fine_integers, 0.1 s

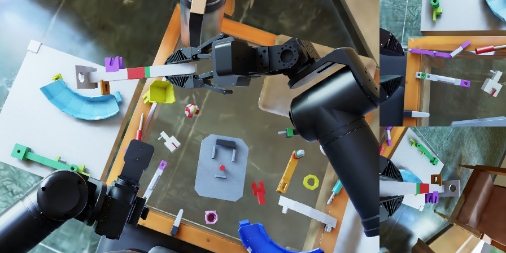R 398 121 348, -19 83 -53, 90 37 25, 20. L 133 149 144, 0 7 -100, -4 -100 -7, 29. Camera 172 16 1086, 18 6 -98, 31 -95 0
39842,12128,34807,-11367,-19785,-9293,1997,13303,14916,14380,-30735,559,-38,2931

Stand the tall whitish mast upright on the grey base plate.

37422,10749,32174,-8799,-23462,-8297,0,13309,14909,14374,-30730,566,-59,2934
